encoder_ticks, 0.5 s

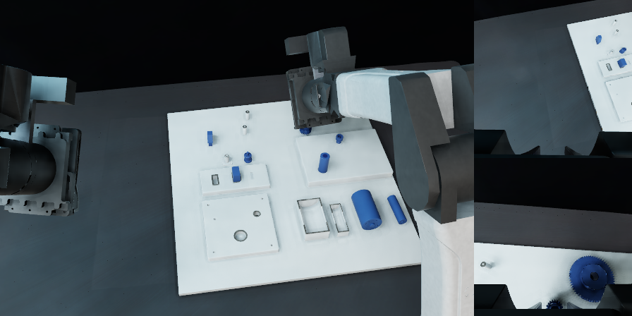R joints 3 121 82 -6 0 0, 527 -221 33, 71 4 -70, 6 -100 0, 31. L joints -16 73 67 -46 0 0, 297 169 178, 59 -16 -79, -26 -96 0, 30. Camera -112 -3 708, 64 -9 -76, -15 -99 -2
2085,3421,2985,1979,2046,2047,31,1871,2880,2810,1524,2048,2047,30

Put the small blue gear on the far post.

2087,3398,3003,1955,2049,2044,0,1871,2880,2810,1524,2048,2047,30
